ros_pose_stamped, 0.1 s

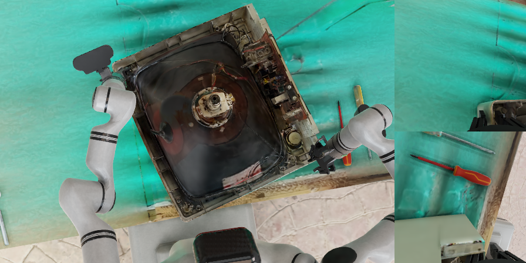R 204 -334 116, -26 13 -96, -93 -30 21, 23. L 538 171 91, 38 -2 -93, 25 -96 12, 22. Camera 253 97 1449, 7 -9 -99, -15 -99 8
right_pose: {position: {x: 0.2040, y: -0.3344, z: 0.1157}, orientation: {x: 0.792, y: -0.593, z: -0.142, w: 0.026}}
right_gripper: {position: 0.0226}
left_pose: {position: {x: 0.5384, y: 0.1709, z: 0.0912}, orientation: {x: 0.972, y: 0.135, z: 0.188, w: 0.038}}
left_gripper: {position: 0.0223}

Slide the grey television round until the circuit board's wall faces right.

right_pose: {position: {x: 0.1804, y: -0.3432, z: 0.1163}, orientation: {x: 0.785, y: -0.596, z: -0.163, w: 0.052}}
right_gripper: {position: 0.0175}
left_pose: {position: {x: 0.5462, y: 0.1416, z: 0.0988}, orientation: {x: 0.969, y: 0.126, z: 0.200, w: 0.070}}
left_gripper: {position: 0.0173}
